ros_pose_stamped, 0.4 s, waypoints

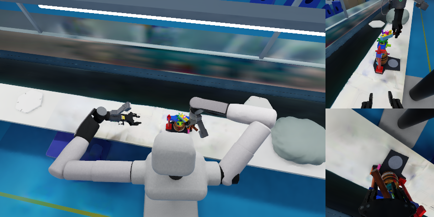R 337 -119 217, -1 1 -100, -36 93 1, 34. L 364 232 243, 18 -74 -64, -97 -23 0, 40. Camera -113 34 1297, 47 3 -88, 2 -100 -2
right_pose: {position: {x: 0.3374, y: -0.1186, z: 0.2169}, orientation: {x: 0.185, y: -0.983, z: -0.006, w: 0.004}}
right_gripper: {position: 0.0343}
left_pose: {position: {x: 0.3637, y: 0.2325, z: 0.2431}, orientation: {x: 0.711, y: -0.562, z: 0.333, w: 0.261}}
left_gripper: {position: 0.0401}

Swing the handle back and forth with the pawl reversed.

right_pose: {position: {x: 0.3135, y: -0.0235, z: 0.2180}, orientation: {x: -0.080, y: -0.997, z: 0.002, w: 0.003}}
right_gripper: {position: 0.0329}
left_pose: {position: {x: 0.3636, y: 0.2324, z: 0.2431}, orientation: {x: 0.711, y: -0.562, z: 0.333, w: 0.260}}
left_gripper: {position: 0.0402}
